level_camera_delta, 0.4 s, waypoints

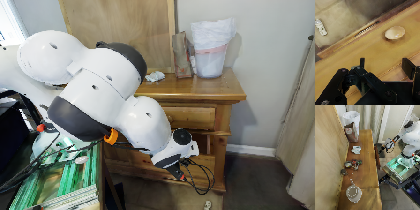R 31 678 613, -6 88 48, -73 -37 58, 70. Camera 347, -5 46 88, 99 11 0

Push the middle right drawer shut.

R541507618514464447499
